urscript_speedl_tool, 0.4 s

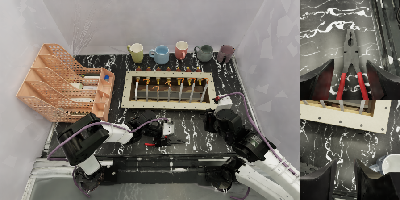R 248 685 301, -11 58 81, 99 1 13, 32. L 82 806 254, 90 43 -8, -9 1 -100, 55. Camera 847, -2 86 51, 100 2 0

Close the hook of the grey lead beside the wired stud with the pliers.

speedl(in_tool([-0.001, 0.001, 0.001, 0.00, 0.00, 0.01]), a=5) # right
rq_move(170) # right
speedl(in_tool([-0.015, 0.012, 0.031, -0.02, 0.00, 0.00]), a=5) # left
rq_move(102) # left
